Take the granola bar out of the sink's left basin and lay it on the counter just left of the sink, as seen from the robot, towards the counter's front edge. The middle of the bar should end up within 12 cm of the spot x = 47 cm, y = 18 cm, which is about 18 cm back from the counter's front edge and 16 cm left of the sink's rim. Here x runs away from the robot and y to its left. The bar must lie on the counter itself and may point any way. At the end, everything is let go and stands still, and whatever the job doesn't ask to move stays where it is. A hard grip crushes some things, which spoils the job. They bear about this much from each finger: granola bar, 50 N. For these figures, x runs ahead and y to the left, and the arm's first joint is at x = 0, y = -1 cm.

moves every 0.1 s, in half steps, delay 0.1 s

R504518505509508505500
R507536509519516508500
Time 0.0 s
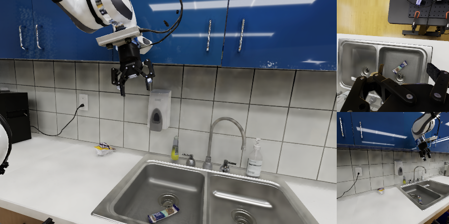C510 R475513383524593472405528511088e422440288

R514566517527524515500
R519592521532528518500
R525620526533530520500
R529640531533532520500
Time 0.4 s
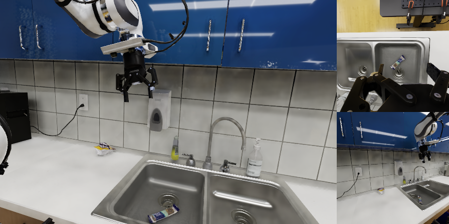C510 R478521386517597481405521523088e424440288

R532652534532532521500
R531658537530534522500
R532656538524534517500
R535654538518534514500
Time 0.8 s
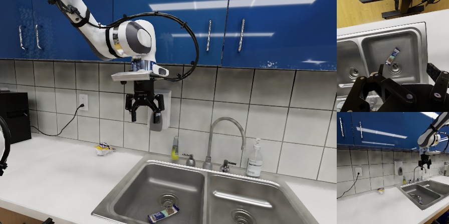C510 R483543391505600494408507539088e427440293

R536654540512532509500
R537654544507532505500
R540654545502532503500
R541656546501534502500
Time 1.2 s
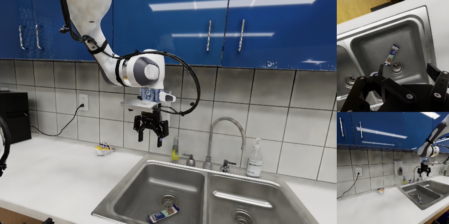C510 R488565396501600499415501552088e434442307

R545654548501534502500
R550654550503534500500
R551654552503534500500
R550656550503532500500
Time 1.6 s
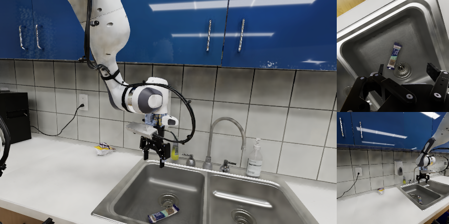C510 R492588401500600499424501565088e441449325

R550658550501532502500
R547660550501532502500
R542654551501534502500
R538650549503534500500
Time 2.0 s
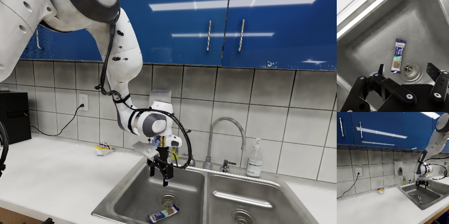C510 R498610405500600499434501575088e449462341

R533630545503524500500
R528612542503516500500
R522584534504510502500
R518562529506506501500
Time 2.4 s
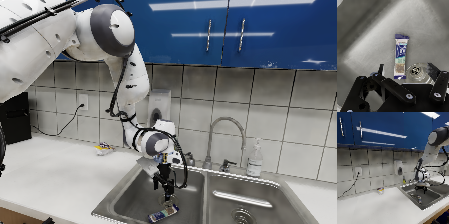C510 R502629409501600497442502581088e454476352

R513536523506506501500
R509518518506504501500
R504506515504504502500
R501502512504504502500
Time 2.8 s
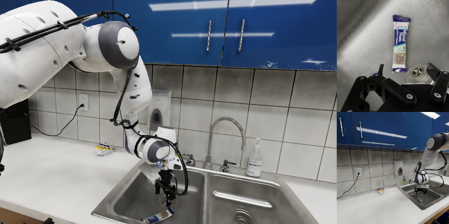C510 R504635411501600498442502582088e457482355

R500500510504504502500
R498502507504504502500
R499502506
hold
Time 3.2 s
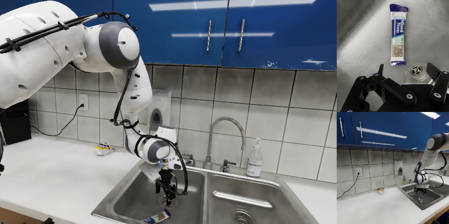C510 R504635412501600499443501582088e457482355

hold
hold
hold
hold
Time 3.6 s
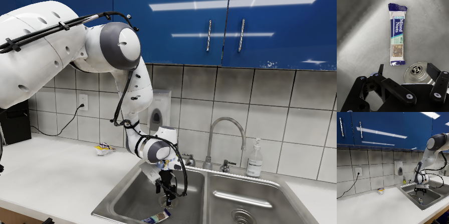C510 R504635413500600500444500583088e457482355

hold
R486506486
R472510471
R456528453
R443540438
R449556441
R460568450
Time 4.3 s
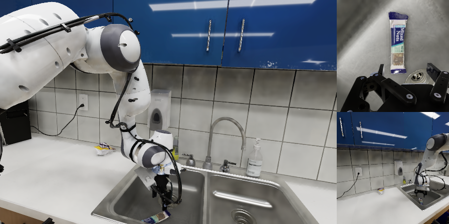C510 R499640408500600500445500583088e457483356

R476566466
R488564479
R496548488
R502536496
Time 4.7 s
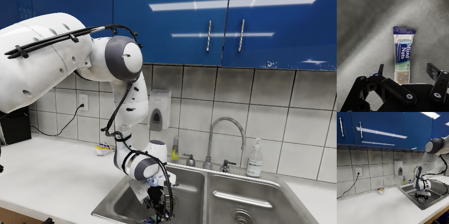C510 R495650403501600500445501583088e458488358

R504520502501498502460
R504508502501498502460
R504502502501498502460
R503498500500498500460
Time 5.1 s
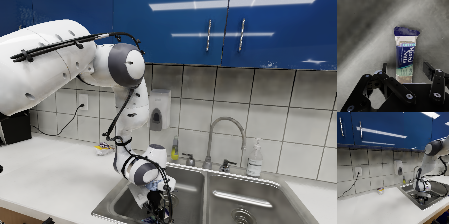C510 R495654403500600500445500583072e460492359

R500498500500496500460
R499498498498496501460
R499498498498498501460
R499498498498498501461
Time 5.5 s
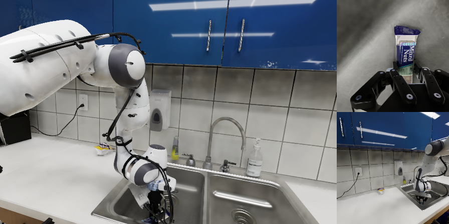C510 R495654403500600500444500583035e460492359

R499498498498500501471
R499500498498500501472
R499500498498500501472
R499500498498500501472
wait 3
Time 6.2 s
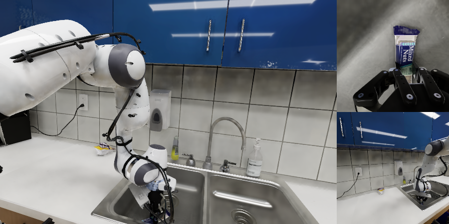C510 R495653403500600500444500583029e460492359

hold
R500482497
R500464497
R500430497
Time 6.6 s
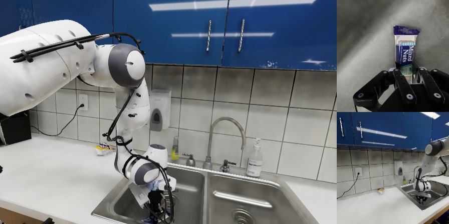C510 R495653403500600500444500583029e460491358

R500398497
R498386491
R495388484
R491418479
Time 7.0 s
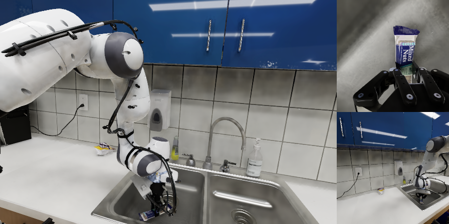C510 R496644406499600501444499583029e459485356

R490448477
R491470476
R493484478
R495486481
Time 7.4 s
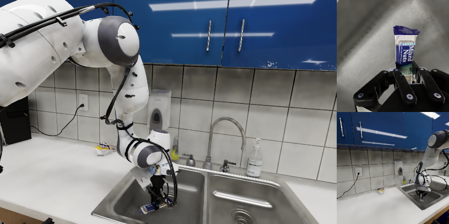C510 R495637405498600501444498583029e457479353

R498486484
R499484488
R499486496
R500490497
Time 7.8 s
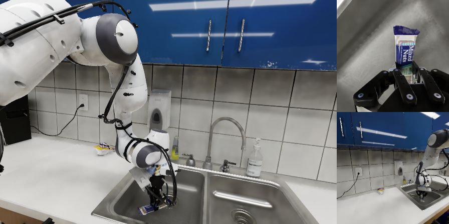C510 R495636403499600499444500583029e456478353

R503496500
hold
R504504502
R502506503
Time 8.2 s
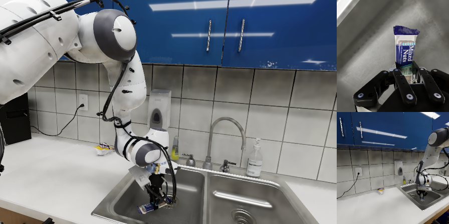C510 R495635403499600499444500583029e455476352

R502506503
R502506503
R501506502
R501506502
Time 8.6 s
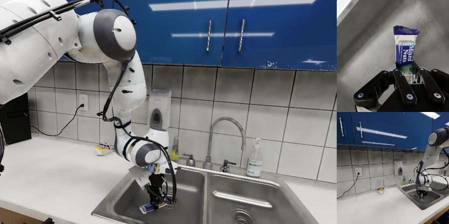C510 R495635403500600500444500583029e455476352

R501506502
R501506502
R498484501
R497462502
R484430505
R469402506
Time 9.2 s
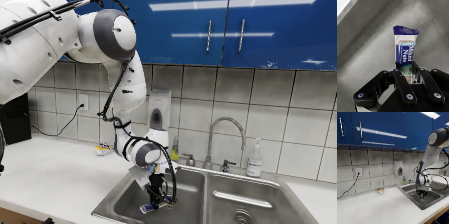C510 R495634403500600500444500583029e454475352

R437380504
R408368499
R375372499
R354382498
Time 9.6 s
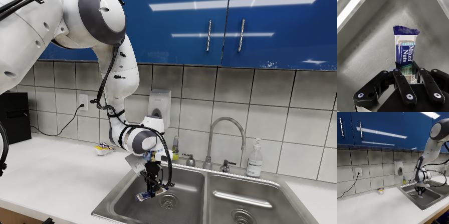C510 R488621407501600501444500583029e447467347

R339400496
R334416496
R334434496
R335448497
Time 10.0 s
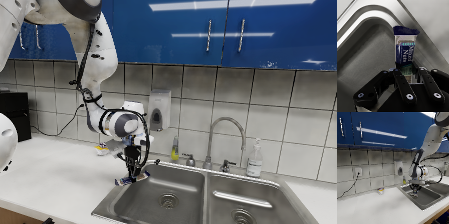C510 R465608411501600502443499582029e435457340

R336462502
R336474504
R335492507
R337504509
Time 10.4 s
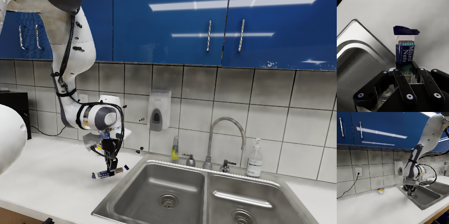C510 R440605413501600502444499583029e426454337

R354522508
R369538511
R400556515
R422566523
